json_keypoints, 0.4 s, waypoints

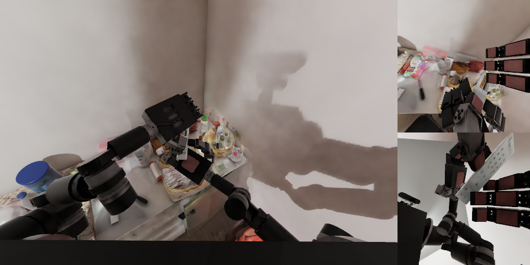R 509 61 373, 76 13 64, -19 98 2, 14, tips -24 91 163, -23 132 160, -38 118 105, -36 140 83. L 526 71 410, 5 -59 -80, -100 -5 -2, 59, tips -24 -98 158, -19 -159 171, -29 -180 146, -28 -199 119. Base. Camera 111 -2 862, 68 -1 -73, 0 -100 1
{"right": {"points": [418.2, 44.6, 295.9, 512.2, 44.0, 372.5, 505.6, 77.4, 373.3], "thumb": [-23.7, 90.8, 163.3], "index": [-23.1, 132.1, 159.8], "middle": [-37.6, 117.5, 105.3], "ring": [-35.9, 139.5, 83.5]}, "left": {"points": [519.5, 142.6, 506.4, 486.1, 69.1, 409.1, 565.3, 73.4, 411.0], "thumb": [-23.8, -97.9, 157.8], "index": [-19.5, -159.4, 171.2], "middle": [-29.3, -180.2, 146.5], "ring": [-27.9, -198.8, 118.6]}, "base": [0.0, 0.0, 0.000]}

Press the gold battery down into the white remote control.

{"right": {"points": [418.4, 44.6, 295.9, 512.2, 44.9, 372.5, 505.9, 76.5, 373.3], "thumb": [-23.2, 90.8, 163.4], "index": [-23.1, 132.3, 159.9], "middle": [-37.9, 117.3, 105.1], "ring": [-35.9, 138.8, 82.9]}, "left": {"points": [519.5, 142.4, 503.1, 486.2, 69.2, 405.7, 565.1, 73.4, 407.5], "thumb": [-23.3, -98.0, 158.0], "index": [-20.2, -159.9, 171.6], "middle": [-29.4, -180.0, 146.3], "ring": [-27.7, -199.2, 118.8]}, "base": [0.0, 0.0, 0.001]}
